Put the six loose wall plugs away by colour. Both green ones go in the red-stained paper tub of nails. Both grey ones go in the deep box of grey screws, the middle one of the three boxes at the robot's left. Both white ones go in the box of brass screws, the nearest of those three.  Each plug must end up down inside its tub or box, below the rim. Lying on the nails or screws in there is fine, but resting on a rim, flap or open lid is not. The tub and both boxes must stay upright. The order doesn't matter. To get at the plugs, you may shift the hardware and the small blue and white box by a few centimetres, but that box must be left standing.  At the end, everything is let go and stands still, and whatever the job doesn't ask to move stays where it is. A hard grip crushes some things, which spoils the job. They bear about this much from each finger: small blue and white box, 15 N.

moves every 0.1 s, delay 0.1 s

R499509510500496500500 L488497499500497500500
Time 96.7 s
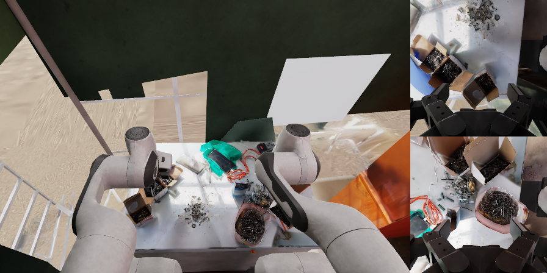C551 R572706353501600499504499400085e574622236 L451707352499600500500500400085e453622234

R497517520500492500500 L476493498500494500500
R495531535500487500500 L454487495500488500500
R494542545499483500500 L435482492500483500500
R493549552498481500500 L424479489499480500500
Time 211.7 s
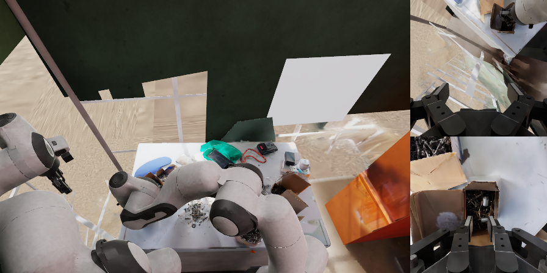C551 R425760344499600501557501418023e526641311 L374686343501600500565499424085e452615252

R509415502
R525424513498499499540
R540438523497498499540
R547458527497498499540
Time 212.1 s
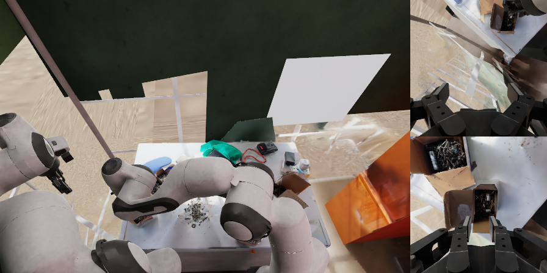C551 R426738348499600503556503417032e531634307 L374686343501600500565499424085e452615252

R549473526496498499540
R540485515496498499540
R529490505496497499530
R517493496497497499521
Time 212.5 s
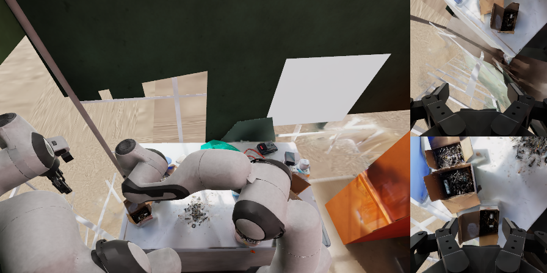C551 R439730360499600503555502417073e539629305 L374686343501600500565499424085e452615252

R510494490497497499512
R506494488497497499500
R505494489497498500500
R505494489497498500500
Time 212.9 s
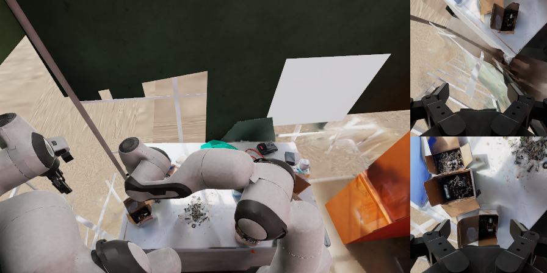C551 R440729360500600503556502417085e540628305 L374686343501600500565499424085e452615252

R505494490497498500500
R505494491497498499500
R504496494
R502498497
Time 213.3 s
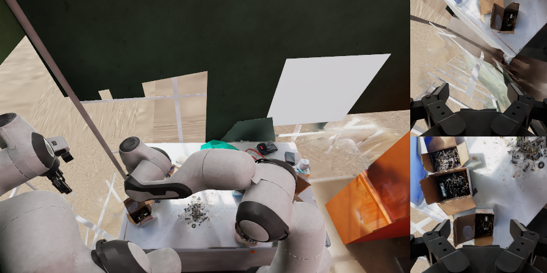C551 R441728358500600500557500418085e541627304 L374686343501600500565499424085e452615252

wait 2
R499502501
R499501501
R498501502
R498501502
R498501502
R498501502
R498501502
R498501502
R498501502
R498501502
R498501502
R498501502
R498501501
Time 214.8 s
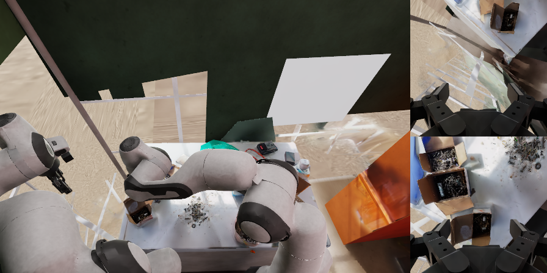C551 R441728357501600499557499418085e541627303 L374686343501600500565499424085e452615252

hold
hold
hold
hold
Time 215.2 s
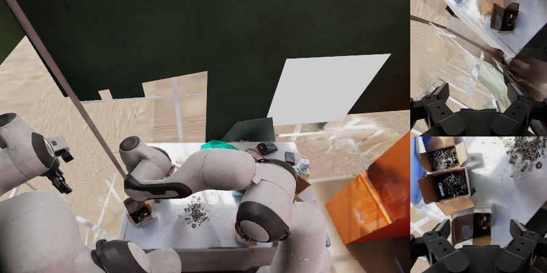C551 R441728358500600499557499418085e541627304 L374686343501600500565499424085e452615252

hold
hold
hold
hold
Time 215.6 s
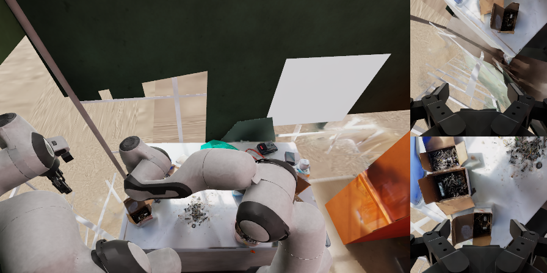C551 R441728358500600499557499418085e541627304 L374686343501600500565499424085e452615252

hold
hold
hold
hold
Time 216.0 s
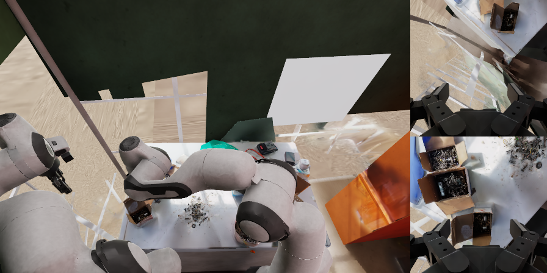C551 R441728358500600499557499418085e541627304 L374686343501600500565499424085e452615252

hold
hold
hold
hold
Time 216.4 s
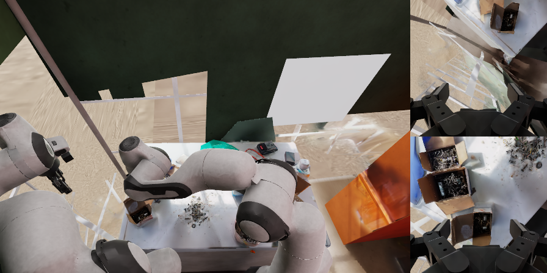C551 R441728358500600499557499418085e541627304 L374686343501600500565499424085e452615252

done
